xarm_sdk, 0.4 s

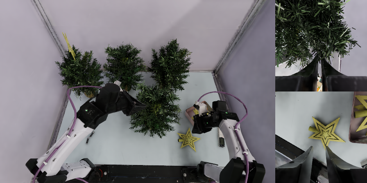R 221 -284 121, 25 42 -87, 37 -87 -31, 29. L 244 21 367, 50 -71 -51, 29 -41 86, 5. Camera -82 33 980, 55 2 -84, 2 -100 -1
right.set_servo_cartesian([220.5, -283.7, 121.4, -160.4, -22.1, 15.5])
right.set_gripper_position(282)
left.set_servo_cartesian([243.5, 21.3, 367.3, 120.3, -0.1, 35.1])
left.set_gripper_position(53)

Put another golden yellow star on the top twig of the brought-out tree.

right.set_servo_cartesian([232.4, -281.2, 138.7, -163.8, -17.7, -7.7])
right.set_gripper_position(301)
left.set_servo_cartesian([243.5, 21.3, 367.3, 120.4, -0.1, 35.1])
left.set_gripper_position(0)
